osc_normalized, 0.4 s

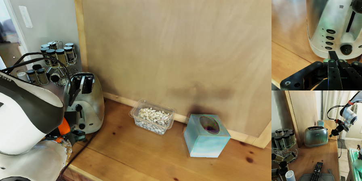R 324 -183 74, 67 48 -57, 58 -82 -1, 0. Camera 93 -550 549, 73 34 -59, 46 -89 5

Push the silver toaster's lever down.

[0.109, -0.118, 0.535, 0.233, -0.314, 0.001, 1.00]
